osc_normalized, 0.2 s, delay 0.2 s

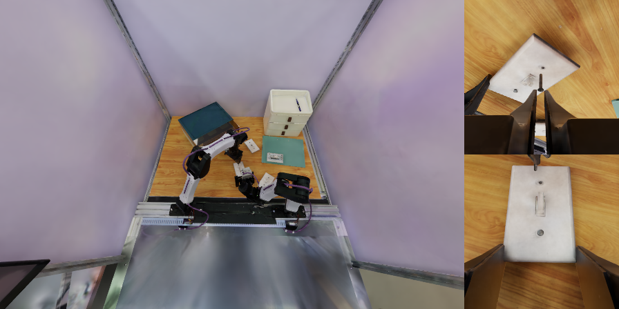R 218 -31 27, 91 27 -32, 29 -96 1, 70. L 300 -2 72, -1 1 -100, 82 -58 -2, 5. Camera -158 25 954, 50 1 -86, 2 -100 0

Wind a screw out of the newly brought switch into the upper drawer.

[0.000, 0.000, 0.000, 0.000, 0.000, 0.000, -0.31, -0.002, 0.004, 0.041, 0.007, -0.012, -0.060, 1.00]
